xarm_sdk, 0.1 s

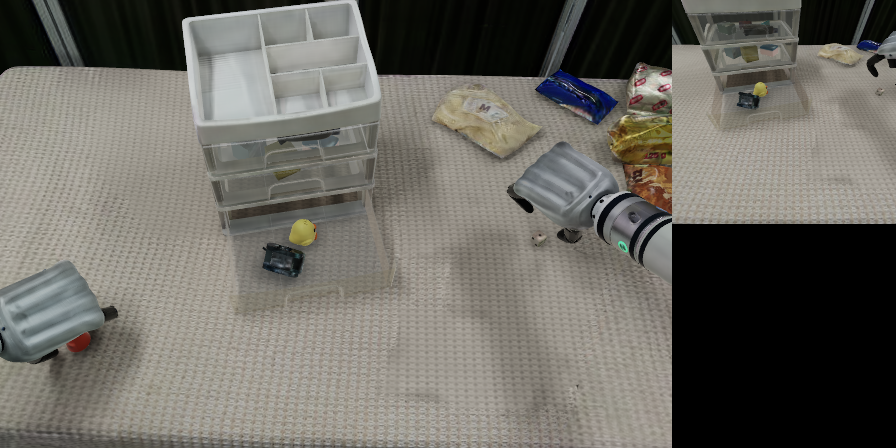R 485 -260 50, 1 0 -100, 73 68 1, 43, tips -24 98 117, -41 135 139, -36 84 80, -50 86 65, -64 81 48. L 306 325 17, 10 10 -99, 67 -74 0, 46, tips -2 92 125, 16 130 147, 18 85 84, 34 85 74, 52 85 66. Camera 2 -1 712, 57 2 -82, 5 -100 1
right.set_servo_cartesian([485.1, -259.5, 50.1, 179.6, 0.2, 133.1])
right.set_gripper_position(354)
right.move_thumb(-24.2, 98.5, 117.0)
right.move_index(-40.9, 134.5, 138.7)
right.move_middle(-36.3, 83.5, 79.7)
right.move_ring(-49.7, 85.7, 64.9)
right.move_little(-63.9, 80.7, 48.1)
left.set_servo_cartesian([305.6, 325.0, 17.4, -179.8, -8.1, 42.2])
left.set_gripper_position(377)
left.move_thumb(-2.1, 92.3, 124.6)
left.move_index(15.6, 130.3, 147.3)
left.move_middle(18.3, 85.0, 83.7)
left.move_ring(34.1, 85.3, 74.1)
left.move_little(52.0, 84.9, 65.6)

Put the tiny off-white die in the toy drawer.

right.set_servo_cartesian([484.4, -260.7, 43.0, 179.9, 0.0, 132.7])
right.set_gripper_position(334)
right.move_thumb(-24.0, 98.7, 116.6)
right.move_index(-40.8, 133.9, 138.6)
left.set_servo_cartesian([305.6, 324.9, 17.4, -179.8, -8.1, 42.2])
left.set_gripper_position(114)
left.move_thumb(-3.6, 96.1, 117.5)
left.move_index(15.8, 121.1, 144.9)
